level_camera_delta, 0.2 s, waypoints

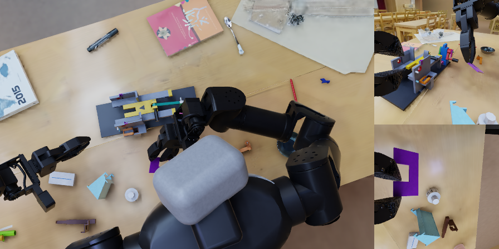R -95 1273 98, -45 79 -41, -87 -50 -1, 28. L -306 1222 146, 74 47 48, -34 88 -33, 22. Camera 1403, 0 99 16, 100 0 0

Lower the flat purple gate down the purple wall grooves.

R497452513532465513472 L500500500500500500502
